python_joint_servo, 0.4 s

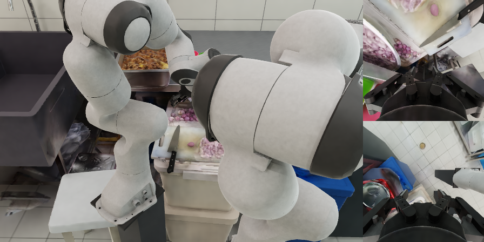R joints 0 -40 1 -154 -1 113 45, 329 -232 292, -2 -2 -100, -100 -1 2, 85. L joints 17 -27 -22 -166 42 139 18, 350 307 181, 12 57 -81, -98 17 -3, 50. Camera -434 -312 829, 63 49 -60, 61 -79 0
right.servo_j([-0.007, -0.693, 0.009, -2.689, -0.014, 1.974, 0.777])
right.gripper.move(0.085)
left.servo_j([0.291, -0.464, -0.375, -2.900, 0.734, 2.432, 0.323])
left.gripper.move(0.050)

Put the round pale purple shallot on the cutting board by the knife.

left.servo_j([0.594, -0.232, -0.506, -2.913, 1.621, 2.634, -0.162])
left.gripper.move(0.036)
